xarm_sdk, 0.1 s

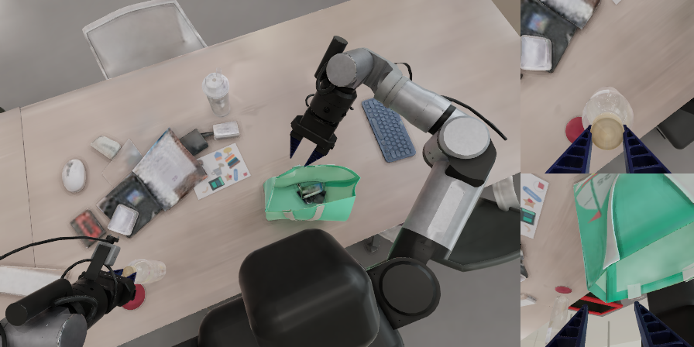R 350 -195 310, -26 44 -86, -80 -59 -6, 44. L 239 320 319, 30 -24 -92, -61 -79 1, 29. Camera 130 14 1119, 26 -11 -96, -38 -92 0
right.set_servo_cartesian([349.9, -195.1, 310.0, -175.9, 30.3, -51.6])
right.set_gripper_position(360)
left.set_servo_cartesian([239.5, 320.4, 318.9, 179.6, -22.4, -37.4])
left.set_gripper_position(237)

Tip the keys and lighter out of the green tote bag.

right.set_servo_cartesian([341.6, -170.4, 306.8, -177.2, 33.7, -48.8])
right.set_gripper_position(362)
left.set_servo_cartesian([231.0, 351.2, 300.1, 179.3, -22.0, -35.3])
left.set_gripper_position(0)
